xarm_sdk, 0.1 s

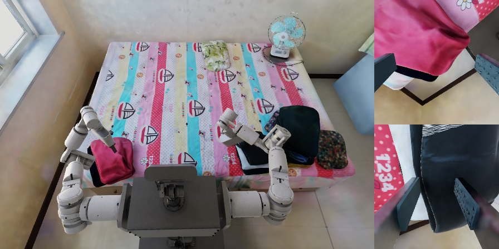R 443 -417 161, 5 -56 -83, 8 -83 56, 40. L 409 412 256, -6 -3 -100, -66 -74 6, 94. Camera -183 -47 1331, 56 -1 -83, -3 -100 -1
right.set_servo_cartesian([443.1, -416.8, 160.6, 146.0, 0.2, 5.2])
right.set_gripper_position(362)
left.set_servo_cartesian([408.8, 411.5, 255.5, 176.5, 1.5, -41.9])
left.set_gripper_position(850)

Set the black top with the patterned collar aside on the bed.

right.set_servo_cartesian([444.3, -421.2, 160.9, 146.0, 0.4, 5.2])
right.set_gripper_position(278)
left.set_servo_cartesian([408.9, 411.2, 255.8, 176.5, 1.4, -41.8])
